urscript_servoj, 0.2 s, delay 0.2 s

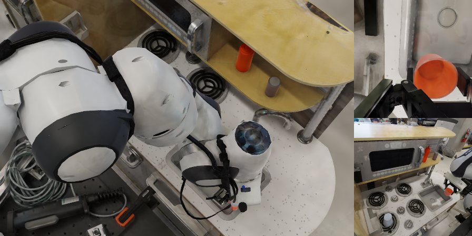R joints -11 52 -10 -110 19 159 48, 537 -221 65, -1 1 -100, 99 13 -1, 58. Camera 229 -361 1155, 29 32 -90, 74 -67 0
servoj([-0.1958, 0.9131, -0.1664, -1.9134, 0.3264, 2.7831, 0.8397])
rq_move(85)

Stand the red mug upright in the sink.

servoj([-0.0757, 0.9216, -0.2307, -1.9197, 0.4677, 2.7749, 1.2023])
rq_move(202)
